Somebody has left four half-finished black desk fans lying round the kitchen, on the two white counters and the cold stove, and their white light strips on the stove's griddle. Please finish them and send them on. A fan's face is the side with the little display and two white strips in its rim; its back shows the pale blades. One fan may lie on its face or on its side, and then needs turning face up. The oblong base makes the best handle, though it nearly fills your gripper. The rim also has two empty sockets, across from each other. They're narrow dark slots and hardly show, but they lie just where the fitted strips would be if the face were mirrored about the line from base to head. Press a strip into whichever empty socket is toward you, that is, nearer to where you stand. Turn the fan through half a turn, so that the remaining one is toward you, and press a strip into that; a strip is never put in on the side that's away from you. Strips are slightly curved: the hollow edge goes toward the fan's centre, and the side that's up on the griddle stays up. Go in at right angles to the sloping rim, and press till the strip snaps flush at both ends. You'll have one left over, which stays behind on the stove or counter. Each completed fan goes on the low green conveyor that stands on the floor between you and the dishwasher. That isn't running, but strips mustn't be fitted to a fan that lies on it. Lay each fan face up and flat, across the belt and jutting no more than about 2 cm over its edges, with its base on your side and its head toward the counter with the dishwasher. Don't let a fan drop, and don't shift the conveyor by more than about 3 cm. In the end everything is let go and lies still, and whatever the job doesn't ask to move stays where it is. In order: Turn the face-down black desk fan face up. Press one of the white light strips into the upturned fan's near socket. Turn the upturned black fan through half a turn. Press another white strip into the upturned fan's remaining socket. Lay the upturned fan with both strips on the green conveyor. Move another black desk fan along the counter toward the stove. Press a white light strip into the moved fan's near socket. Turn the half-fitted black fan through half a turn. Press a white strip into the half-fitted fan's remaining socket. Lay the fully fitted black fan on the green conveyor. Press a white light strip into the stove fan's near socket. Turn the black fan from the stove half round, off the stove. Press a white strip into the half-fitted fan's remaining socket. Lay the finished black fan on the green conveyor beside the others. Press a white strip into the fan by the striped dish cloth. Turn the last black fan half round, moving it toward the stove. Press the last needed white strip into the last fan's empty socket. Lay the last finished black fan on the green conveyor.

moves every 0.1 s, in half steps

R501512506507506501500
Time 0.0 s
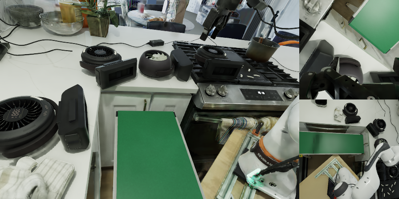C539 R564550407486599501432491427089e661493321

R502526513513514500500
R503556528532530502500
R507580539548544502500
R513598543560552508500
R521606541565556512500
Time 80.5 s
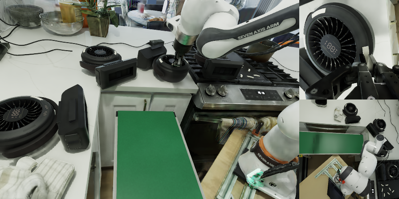C539 R545588425505590544492544411011e633489330

R494492505
R496498502
hold
hold
hold
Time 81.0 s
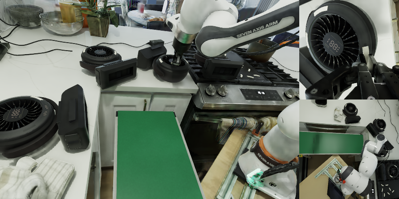C539 R544587426504590544491544411011e633489331

hold
R503498496
hold
hold
hold
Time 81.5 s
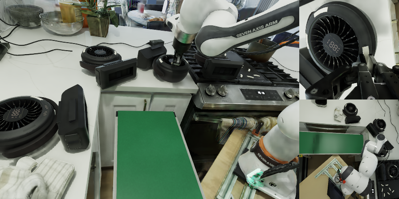C539 R545587426505590544491544411011e633489331

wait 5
R502504504
R505510504
R505512504
R504516507
R504520507
R504522507
R502522508
R502518508
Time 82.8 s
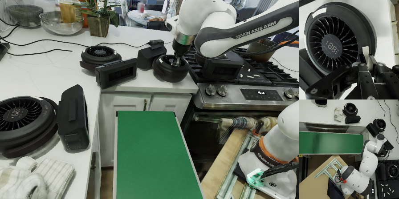C539 R545589426506590544491544411011e633489332

R502514508
R501510506
R499510507
R499510507
R499510507
R498508505
R500508504
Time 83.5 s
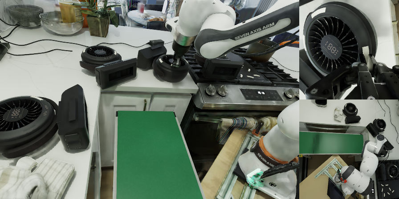C539 R545590427506590544491544411011e632489333

R499504503
hold
hold
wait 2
R500502500500502500490
R499506503
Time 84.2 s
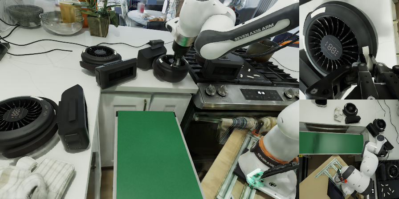C539 R545591427505590544490544411011e632489333

R500510504
R501514506
R499518507
R500518509
R500518509
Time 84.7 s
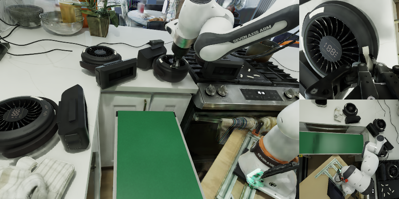C539 R545593428505590544490544411011e631489334

R502516508
R501514506
R500512504
R501506502
R501506502
R501506502
R501506502
R501506502
R501506502
R501506502
R502512504
R502512504
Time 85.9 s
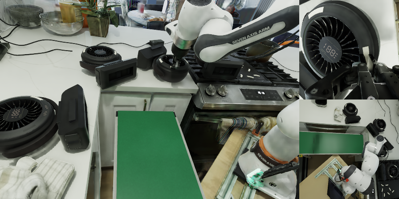C539 R545594429505590544490545411011e631489335

R502512504
R502512504
R502512504
R502512504
R502512504
R502512504
R502512504
R501518506
R501524506
R502530508
R500500500500500500490
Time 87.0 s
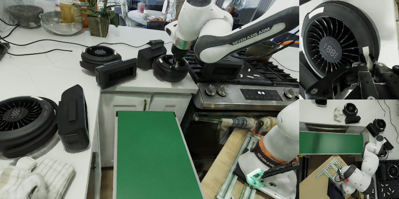C539 R545594429505589545490545412011e631489335

hold
R502500499
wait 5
R502498499500500500514
R501498497500500500508
R501496497500500500508
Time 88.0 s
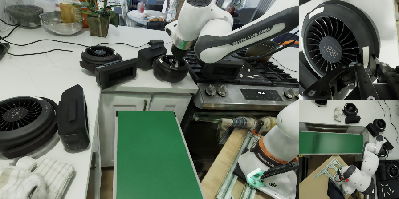C539 R545594429505589545490546412019e631489335

R501496497
R500476487
R498454479
R483428502491478487540
R469408527481456472540
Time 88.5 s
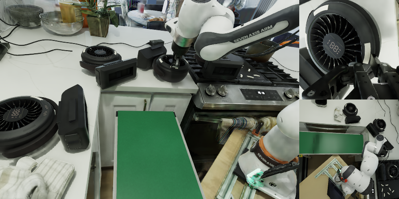C539 R544589429505589546495546411026e631490336

R442424577470434459540
R416454617460422453540
R396492648453416452540
R382520664447412453538
R380532665447414458529
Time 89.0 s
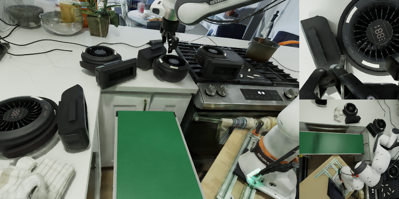C539 R533579449512594533548524415074e621494356

R404530625459436469519
R407516617465442475509
R427502582475456481500
R449514549481470485500
R470534524487482491500
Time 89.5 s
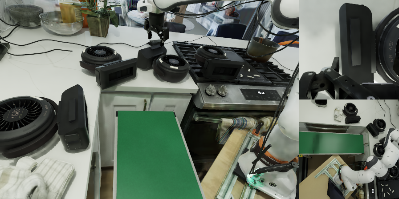C539 R522583468515596522572504430089e607509381

R483532506490490494500
R492522497492492493500
R493506495495494494500
R494500492497494495500
R495498491496494493500
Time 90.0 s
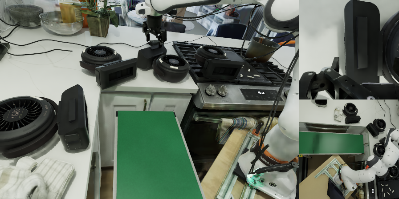C539 R521586470515597520573503432089e605512384

R496500488496494493500
R498502492497494495500
R498504496
hold
R504502503
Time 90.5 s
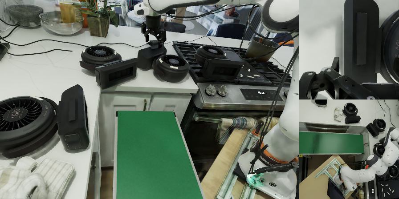C539 R520586468517597519575500434089e604513383

hold
hold
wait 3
R498510501
R496520502
R500532504
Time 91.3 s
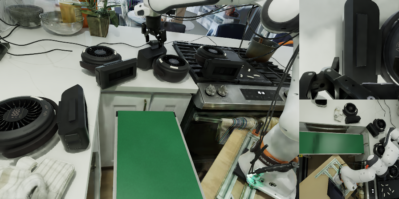C539 R520587469518597519575499434089e604514384

R502544508
R504548512
R504548512
R503540510
R504534507
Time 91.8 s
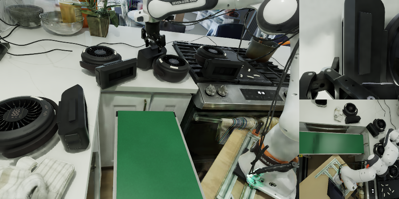C539 R521594470519597518575498434089e603515385

R504528507
R504524507
R504522507
R504524507
R504524507
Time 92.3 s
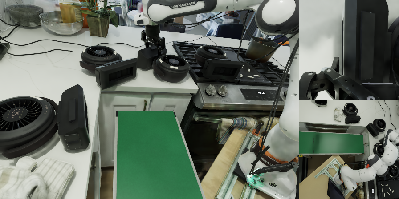C539 R522598470519597518575497434089e603516386

R504520507
R503516505
R503512505
R502508504
R502508504
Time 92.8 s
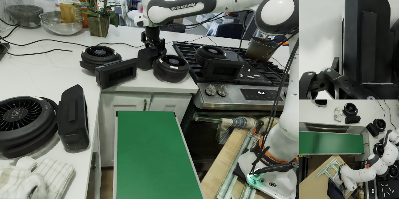C539 R522599471519597518576498434089e603516386

R502508504
R504506503
R504502498
R504498495
R504496494
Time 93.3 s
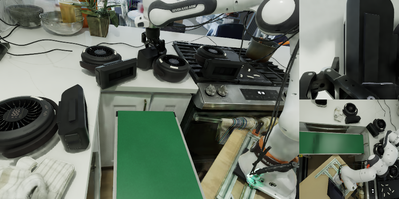C539 R522600472517597519575500434089e604516386

R503496492
R502496495
R501496497
hold
hold
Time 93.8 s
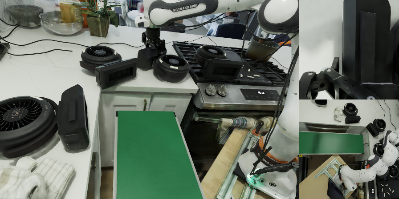C539 R522600471517597519575500434089e605515386

hold
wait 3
R498502501500500500460
R498502501500500500460
R498502501500500500460
R497504504498500501460
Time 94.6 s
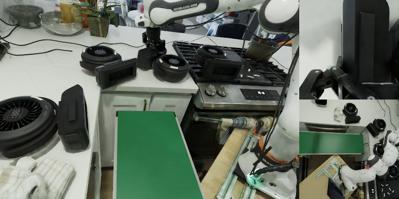C539 R522599471517597519575500434077e605515386

R497506504498500501460
R497506504498500501460
R497480504
R497454504
R500400491499510503490
R503346479498518505490
R505308457496528506490
